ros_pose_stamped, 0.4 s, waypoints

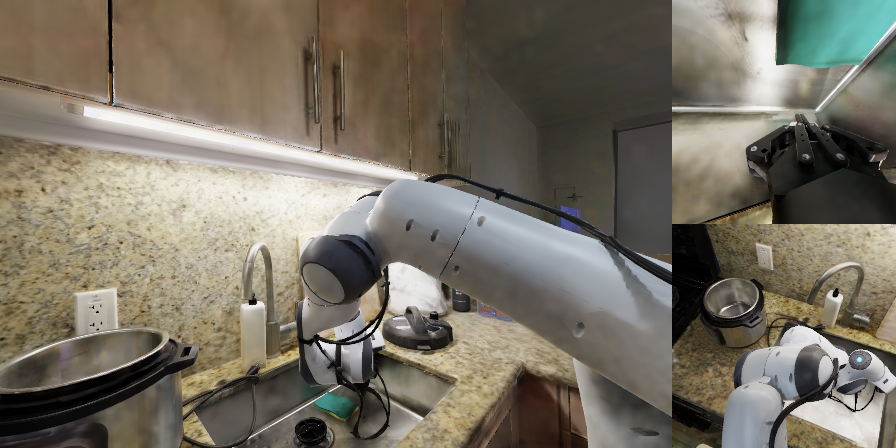R 619 -288 45, 30 -51 -81, 95 24 20, 0. Camera 35 401 541, 70 -71 1, -71 -70 -3
pose: {position: {x: 0.6189, y: -0.2878, z: 0.0449}, orientation: {x: 0.607, y: 0.731, z: -0.108, w: 0.292}}
gripper: {position: 0.0003}

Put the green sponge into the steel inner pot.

pose: {position: {x: 0.6197, y: -0.2542, z: 0.0435}, orientation: {x: 0.444, y: 0.869, z: -0.045, w: 0.215}}
gripper: {position: 0.0002}
